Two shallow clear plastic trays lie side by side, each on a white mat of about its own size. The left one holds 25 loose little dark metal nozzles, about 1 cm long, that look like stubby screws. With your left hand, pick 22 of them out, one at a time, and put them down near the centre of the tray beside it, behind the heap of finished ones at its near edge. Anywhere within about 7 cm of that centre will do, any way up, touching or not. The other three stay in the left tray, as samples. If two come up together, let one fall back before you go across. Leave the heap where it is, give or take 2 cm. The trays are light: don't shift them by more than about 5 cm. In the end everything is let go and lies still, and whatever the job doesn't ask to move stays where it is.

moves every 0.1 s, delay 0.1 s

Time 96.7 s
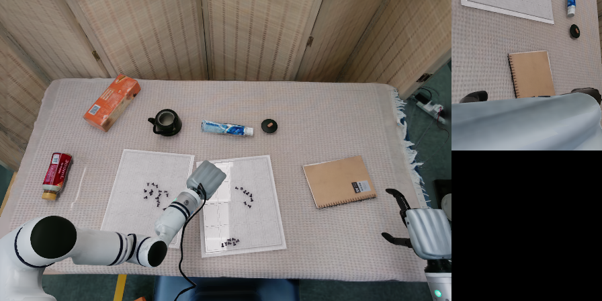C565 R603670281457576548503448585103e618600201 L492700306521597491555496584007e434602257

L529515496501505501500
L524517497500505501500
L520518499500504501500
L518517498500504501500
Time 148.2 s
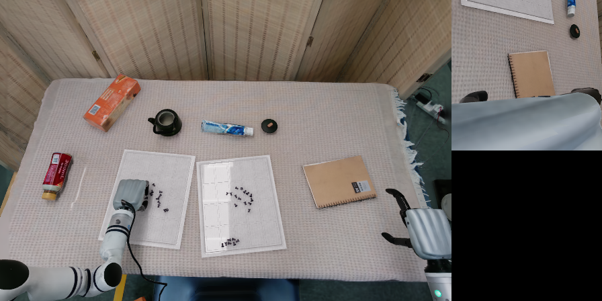C565 R603670281457576548503448585103e618600201 L432717303530595507497493600017e408619241

L500502500500500500495
L500502500500500500495
L500502499500500500495
L500501499499500500495
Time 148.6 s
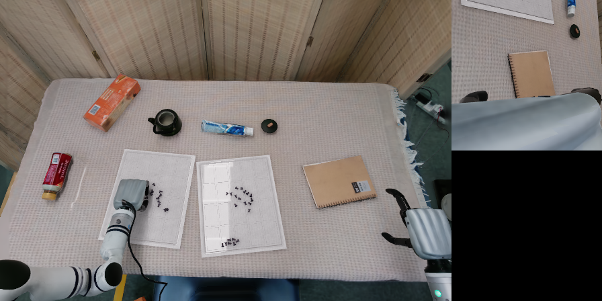C565 R603670281457576548503448585103e618600201 L433717303530595508497493600013e407619241

L500493500499508500495
L499485501499516500495
L494471502500518501500
L493462500499518502500
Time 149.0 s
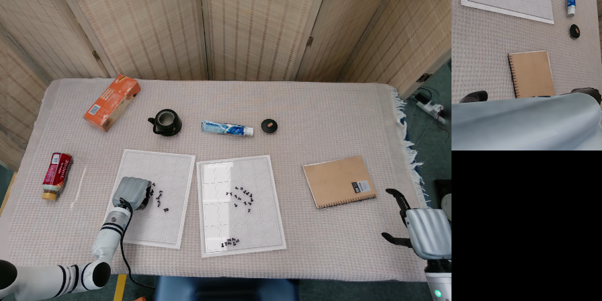C565 R603670281457576548503448585103e618600201 L434713303533594502512494599004e405614240

L494474502500511502500
L495490503501503502509
hold
hold
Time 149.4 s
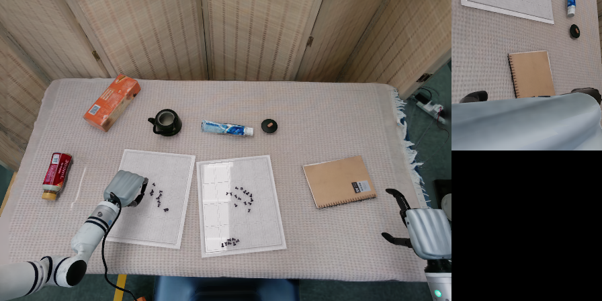C565 R603670281457576548503448585103e618600201 L433705303531595497524495597004e401603240

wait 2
L520487498500503501500
L541474495500507502500
L554466496501508500500
L551466496502507501500
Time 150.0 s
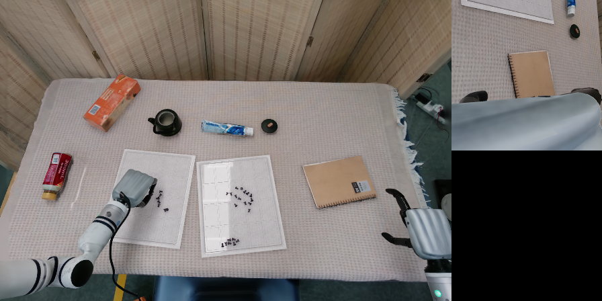C565 R603670281457576548503448585103e618600201 L443699301528596495530496595004e404599243

L545479496501507501500
L541491496501506500500
L534498496500505500500
L537501494500505500500
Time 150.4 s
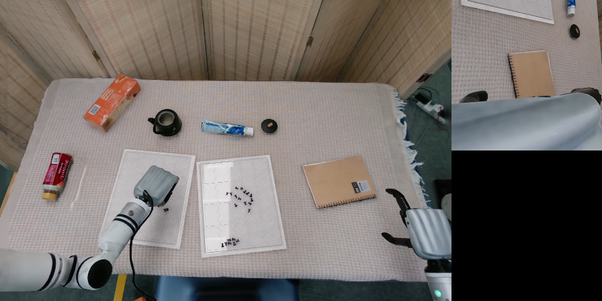C565 R603670281457576548503448585103e618600201 L460692300526596494539495592004e411594249

L537502495501505501500
L537503494500505500500
L536505495500505500500
L537507496500506501500
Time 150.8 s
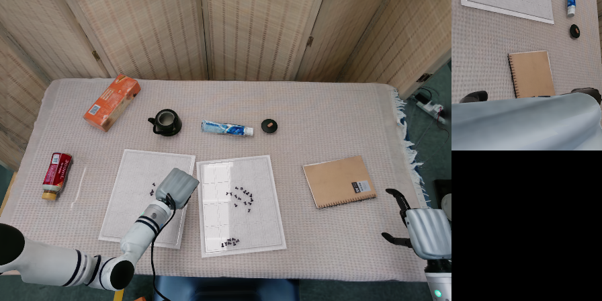C565 R603670281457576548503448585103e618600201 L474693298524597493545495589004e419597253

L536507495500506501500
L535508495500505500500
L535511495500505500500
L533511495501505501500
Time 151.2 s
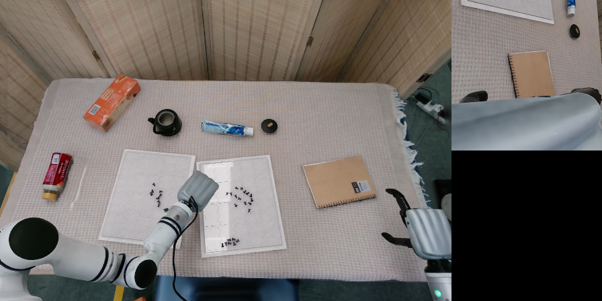C565 R603670281457576548503448585103e618600201 L487696297521597492552496585003e429601256

L532514495501506501500
L533517495500506501500
L531517495500505501500
L528518494500505501500
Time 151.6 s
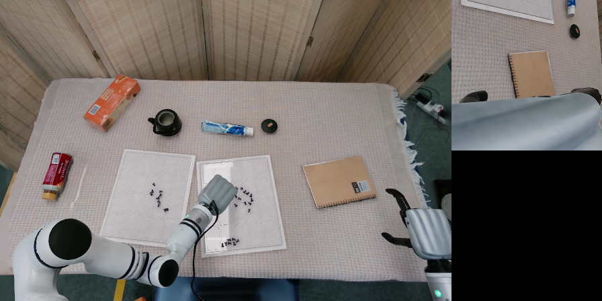C565 R603670281457576548503448585103e618600201 L500702296519598492558496581003e438607257

L522520495500504501500
L518518496500504501500
L514514497500503500500
L511511498500502500500
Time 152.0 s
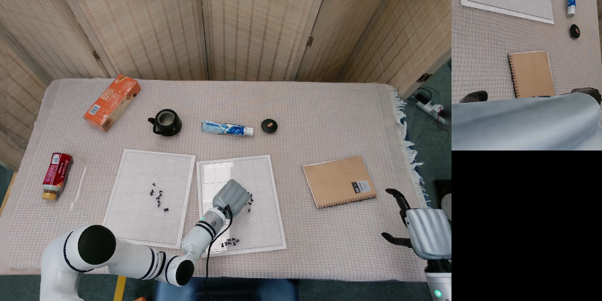C565 R603670281457576548503448585103e618600201 L508709295517598491563496578003e444613256

L507511498500503501500
L505510498500503501500
L503509498500502500500
L502508498500502500500
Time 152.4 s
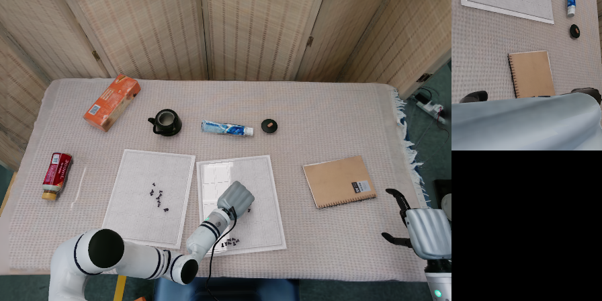C565 R603670281457576548503448585103e618600201 L510713295516598491566496575003e447616254

L501508498500502501500
L502508499500502501500
L503508498499502500500
L501505498
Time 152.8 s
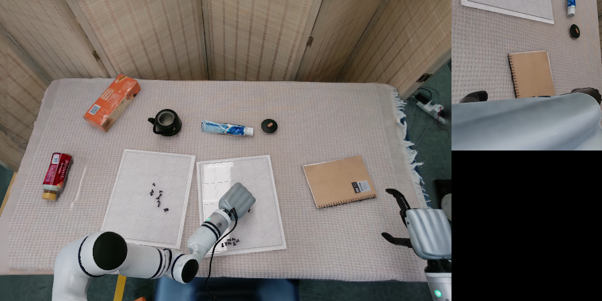C565 R603670281457576548503448585103e618600201 L511715295515598491568497573003e447618254

L500502499
hold
hold
L500494499500502500524
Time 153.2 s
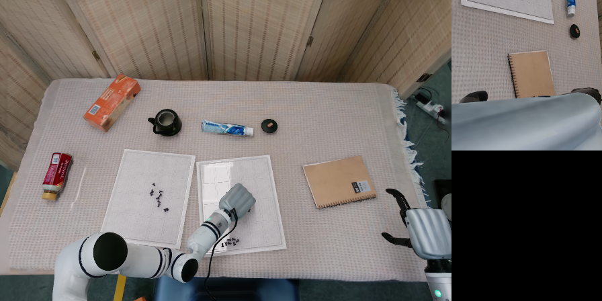C565 R603670281457576548503448585103e618600201 L511716294514598490568497573003e447618254

L500487499500505501524
L489476502501505501511
L478468504501505501500
L462466506500505501500
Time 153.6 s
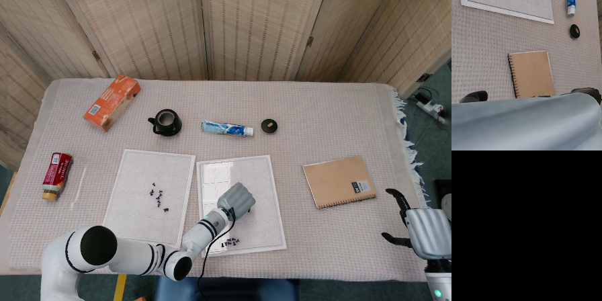C565 R603670281457576548503448585103e618600201 L509710293513599489573498568016e442611256

L451466506500505501500
L445468506501504501500
L446468506501504501500
L452482505501504502500
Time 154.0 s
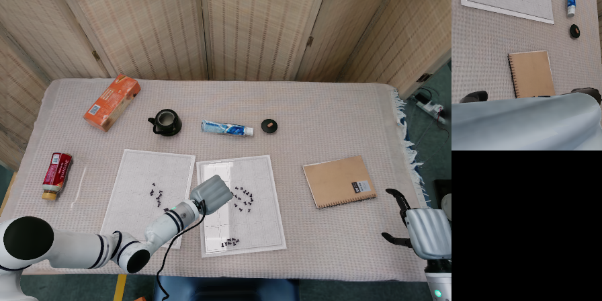C565 R603670281457576548503448585103e618600201 L491696294512598488578498562016e425597255

L457495506501503502500
L460502503500503502500
L460504505501503502500
L461507504501503502500
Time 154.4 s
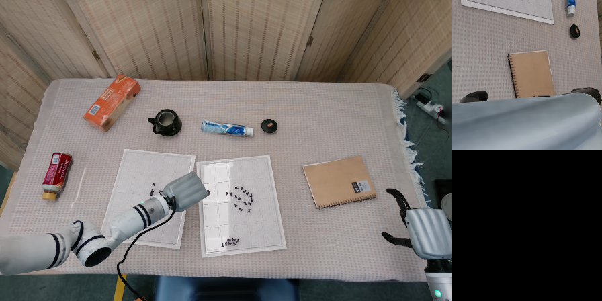C565 R603670281457576548503448585103e618600201 L474693295511599487581499558016e412592250

L461508504501503502500
L463511504502504501500
L465514504502504502500
L467517502501504502500
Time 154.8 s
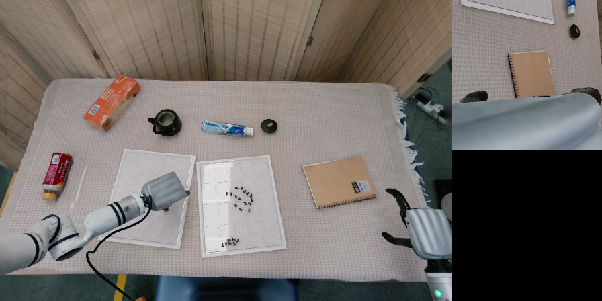C565 R603670281457576548503448585103e618600201 L459697296509599487584500554016e407594247

L472521502500504501500
L476524501500503501500
L483522500501503500500
L487517499500503500500
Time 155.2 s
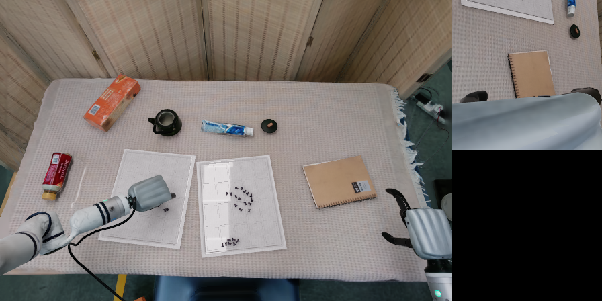C565 R603670281457576548503448585103e618600201 L448705297506599487586501550016e407602246

L492516499500503500500
L497514500501503500500
L499513498500503500500
L499510499
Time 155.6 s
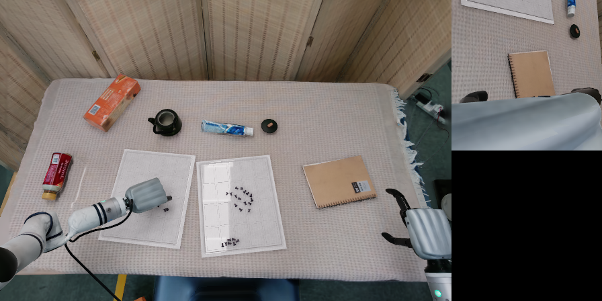C565 R603670281457576548503448585103e618600201 L444711297506599487588501547016e408610245

L499508499500502501500
L500505499
L501506499
L501507499
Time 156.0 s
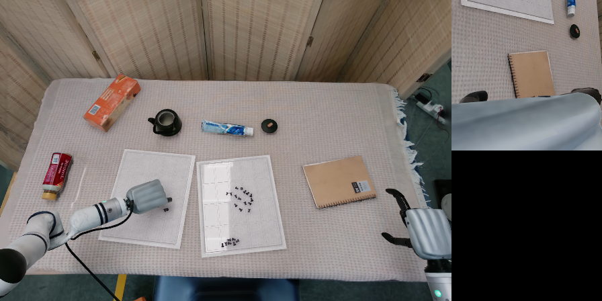C565 R603670281457576548503448585103e618600201 L444714297505599487589502545016e409613244

L501508498
L501505499
L501503499
L501501499
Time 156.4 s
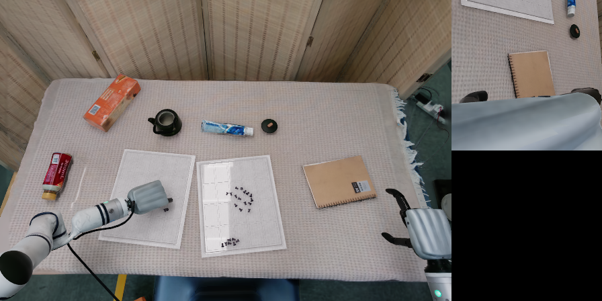C565 R603670281457576548503448585103e618600201 L444716297504599487589502545016e410616244

hold
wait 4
L501502499500500499495
L500503499500500499495
L499503500500500500495
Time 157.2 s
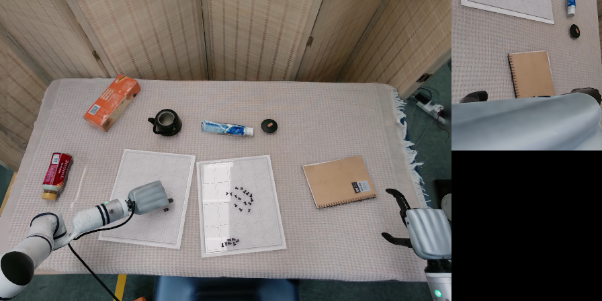C565 R603670281457576548503448585103e618600201 L444717297506599487589501545017e410617243

L500502500500500501495
L499502500500500501495
L499501500500500501495
L499493501500500500495
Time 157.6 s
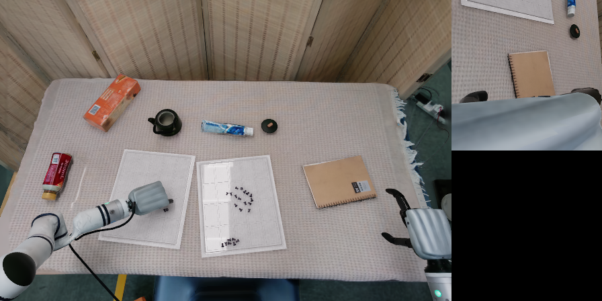C565 R603670281457576548503448585103e618600201 L444717297506599487589501545010e410617243

L499486501501500499495
L512476503502500499495
L526470504501499498495
L534466504501500498509
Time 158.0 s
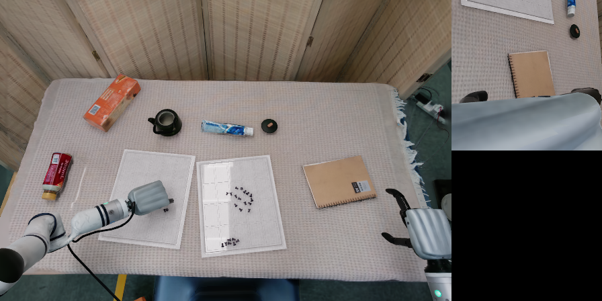C565 R603670281457576548503448585103e618600201 L448711296506599488589500545010e409611245

L531467504501500499500
L519480503
L505492503
L498499502
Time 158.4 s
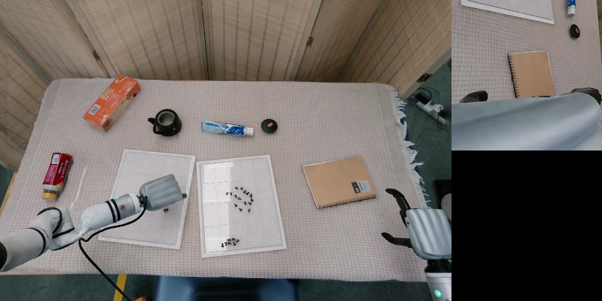C565 R603670281457576548503448585103e618600201 L458702297509599488589498545010e410600248

L499499502
L499499502
L499499502
L499499502
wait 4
L521486502500496499500
L542474504500492499500
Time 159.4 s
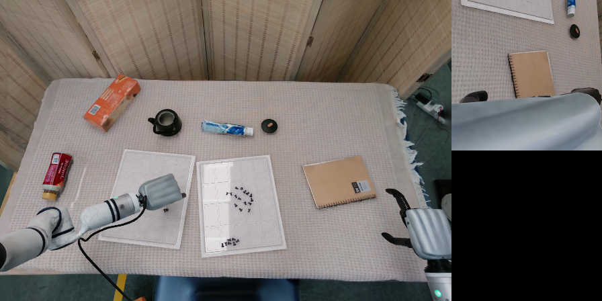C565 R603670281457576548503448585103e618600201 L458701298508599489589498546010e410599248

L549481502498492498500
L540497500497493498500
L537505499497494499500
L529504496498497498500
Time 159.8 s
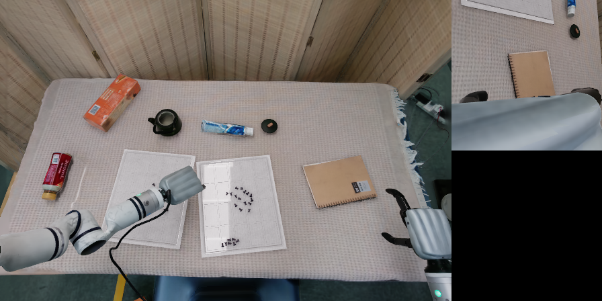C565 R603670281457576548503448585103e618600201 L474695301509599491583498556010e412596250

L529508496498497498500
L530515500498495499500
L538517498497494497500
L526512498499496498500
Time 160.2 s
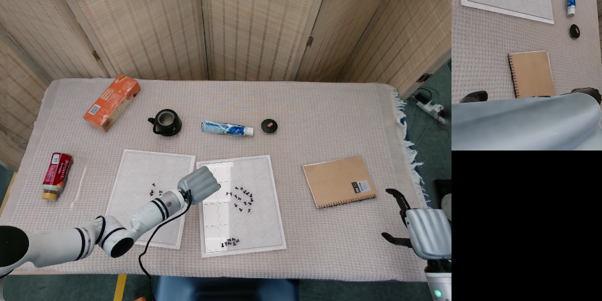C565 R603670281457576548503448585103e618600201 L485699302511599490579498561010e419601252

L522516497499497499500
L519521500499496499500
L519522497498496499500
L515518498499497499500
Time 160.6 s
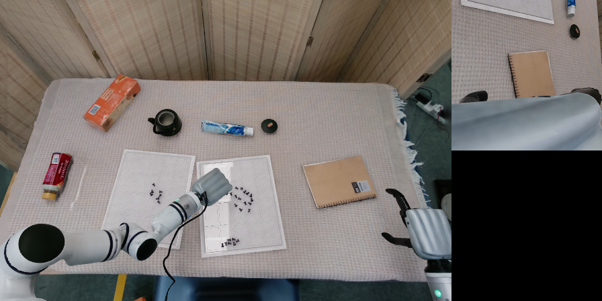C565 R603670281457576548503448585103e618600201 L494706302512599490575497566010e427608254

L513514498499498499500
L509509498
L506507498500498499500
L504509499500497500500
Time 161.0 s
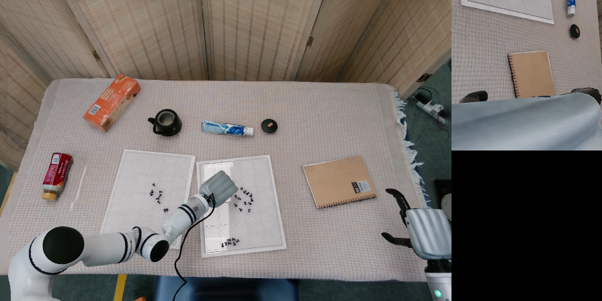C565 R603670281457576548503448585103e618600201 L497711303513599490573497568010e431613254

L503510497499497500500
L503508497499497499500
L503508498
L503509498499498499500
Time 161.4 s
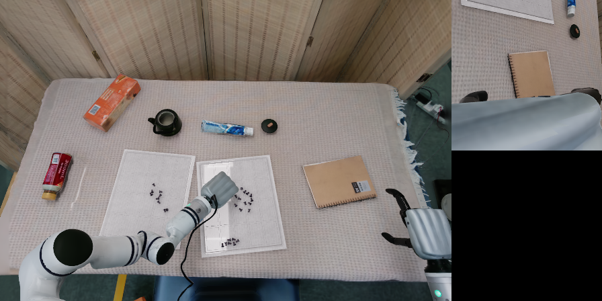C565 R603670281457576548503448585103e618600201 L498714303514599490570497571010e434616253

L502508498499497500500
L502505497
L503501498
L502501498
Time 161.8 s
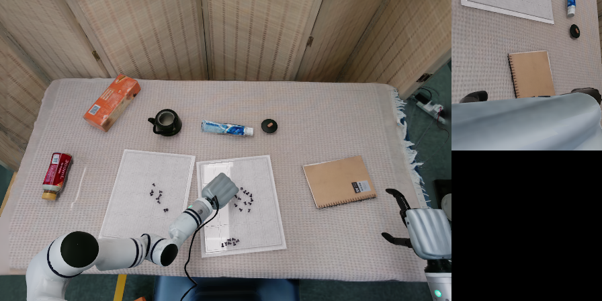C565 R603670281457576548503448585103e618600201 L498716303514599490568498573010e435618253

L502501498
L502501498
hold
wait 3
L500493500500500499518
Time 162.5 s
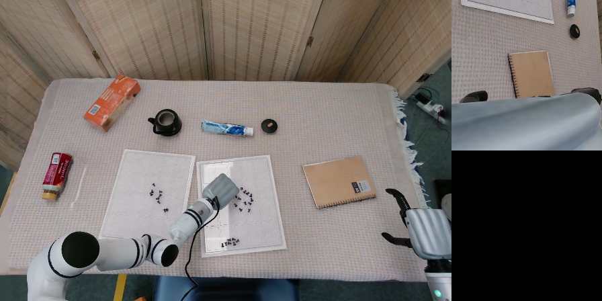C565 R603670281457576548503448585103e618600201 L499716302514598490568498573010e435618253

L500487500499500498518
L487475502499500498508
L476467502498500498500
L460466502
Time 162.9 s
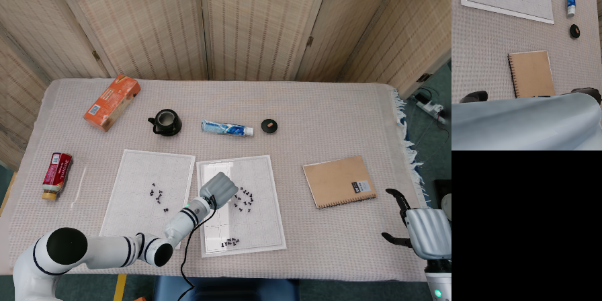C565 R603670281457576548503448585103e618600201 L497710301517598488569497573016e430612254

L451467501499500499500
L447470500498500499500
L448471501
L454484500500499500500
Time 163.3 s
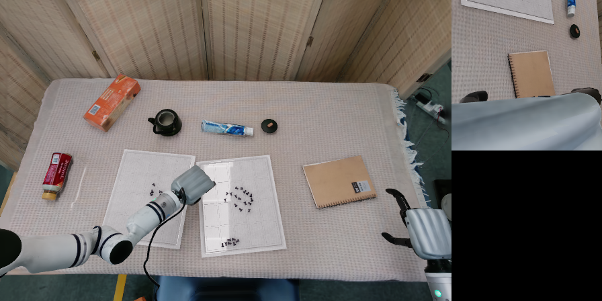C565 R603670281457576548503448585103e618600201 L479696301520597485569497573016e414600250

L458498500499499499500
L460505499
L473503502
L475508500500500501500
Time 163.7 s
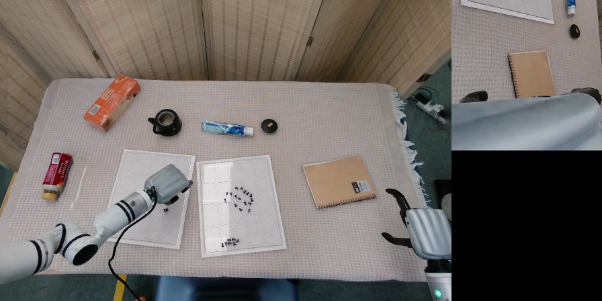C565 R603670281457576548503448585103e618600201 L464695300522596484568497573016e403597243

L471513498
L462519499499500501500
L478512499
L482517499
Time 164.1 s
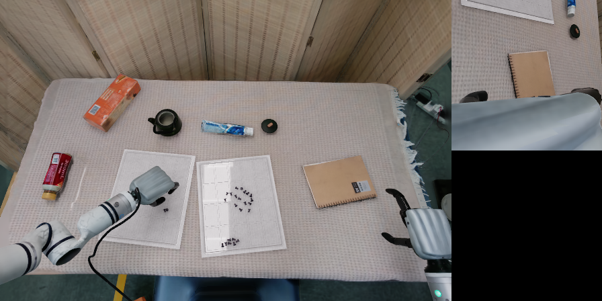C565 R603670281457576548503448585103e618600201 L453699300522596483568497573016e401599241

L484522498499500498500
L480525496
L484520498
L492511499
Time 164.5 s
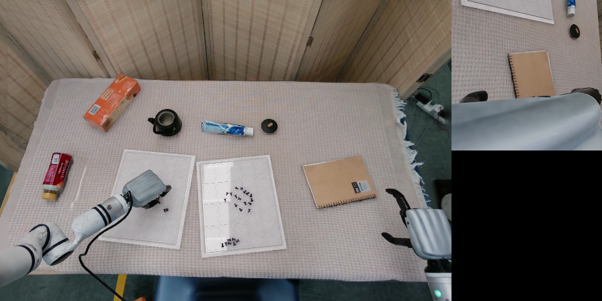C565 R603670281457576548503448585103e618600201 L446707300524596483568497573016e401606240

L496510498
L498512499499501499500
L497514497
L498511498
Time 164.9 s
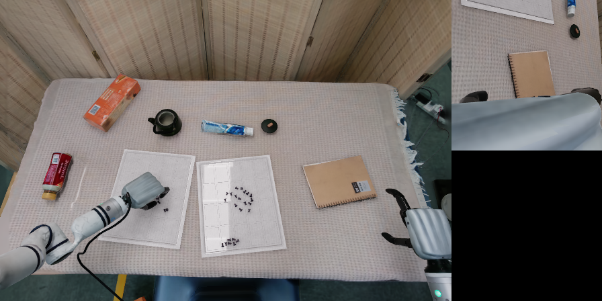C565 R603670281457576548503448585103e618600201 L444711300524595482568496573016e403610240

L498509498499500499500
L498506499
L498506499
L500507498
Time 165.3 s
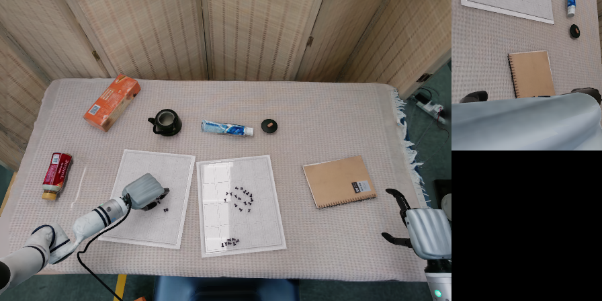C565 R603670281457576548503448585103e618600201 L444714300525595482569496573016e404614240

L500509498
L500506498
L499503498
L499501498
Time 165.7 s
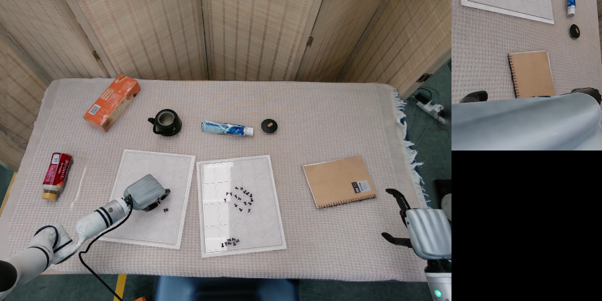C565 R603670281457576548503448585103e618600201 L444716300525595482569496573017e405616240

L499501498
L499501499
L499501499
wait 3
L499502500500500501495
L499503500500500500495
L501503500499500500495
L501502499500500500495
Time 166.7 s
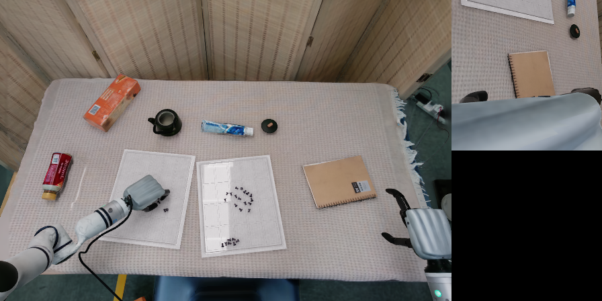C565 R603670281457576548503448585103e618600201 L444717300525595481568496573016e405617240

L500502499500500500495
L500502499499500500495
L500493500500503500495
L501485501501507500500
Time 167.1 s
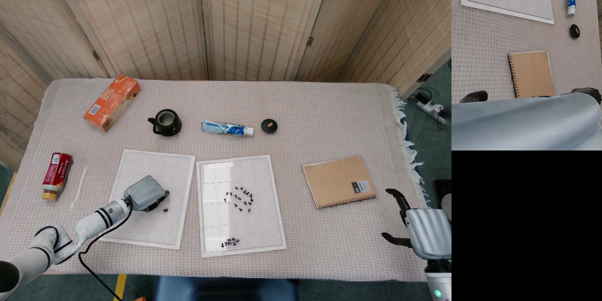C565 R603670281457576548503448585103e618600201 L444717299525595480569497572007e405616240

L512479507501508499500
L523477513502508500500
L531476514502508499509
L531477514501508499500
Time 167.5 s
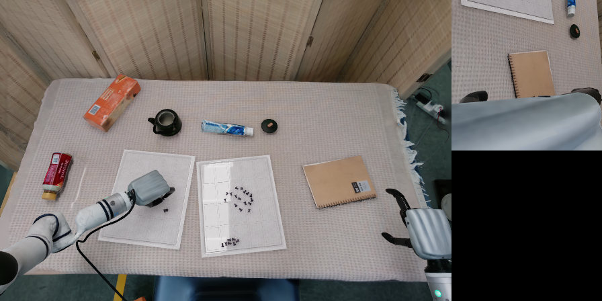C565 R603670281457576548503448585103e618600201 L450710302523595479576496564007e407612244

L517486509501505500500
L504495504
L498499501
hold
